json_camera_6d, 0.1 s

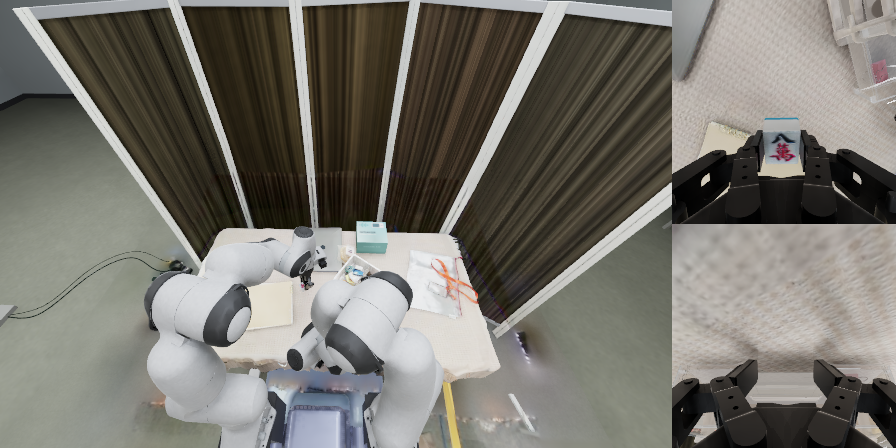R 6 466 1101, 41 12 90, -78 -46 42, 54. L -137 263 1129, -7 72 69, 50 63 -60, 30. Camera 1147, 0 -68 -74
{"right": {"position": [0.006, 0.466, 1.101], "rotation": [-0.469, 0.878, 0.099, -0.780, -0.464, 0.419], "gripper": 0.054}, "left": {"position": [-0.137, 0.263, 1.129], "rotation": [0.865, -0.300, 0.403, 0.497, 0.629, -0.597], "gripper": 0.030}}

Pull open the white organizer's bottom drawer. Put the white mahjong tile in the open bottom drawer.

{"right": {"position": [0.007, 0.465, 1.097], "rotation": [-0.463, 0.881, 0.096, -0.783, -0.457, 0.422], "gripper": 0.056}, "left": {"position": [-0.140, 0.263, 1.132], "rotation": [0.880, -0.277, 0.386, 0.468, 0.649, -0.600], "gripper": 0.000}}
